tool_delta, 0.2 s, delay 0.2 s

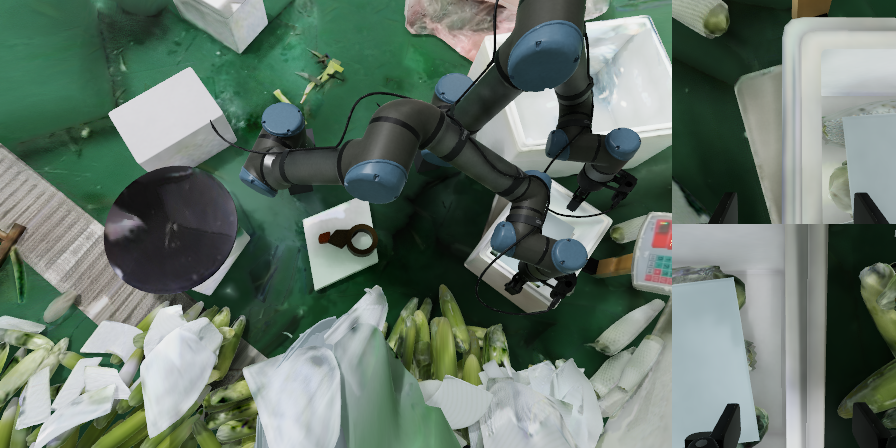R 506 1194 189, 2 100 -1, -63 0 -77, 75. L 724 1192 428, 16 98 -14, -63 -1 -77, 76. Camera 1453, -2 96 28, 100 2 0

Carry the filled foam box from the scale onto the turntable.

R500503521501499499459 L495502521500500499457
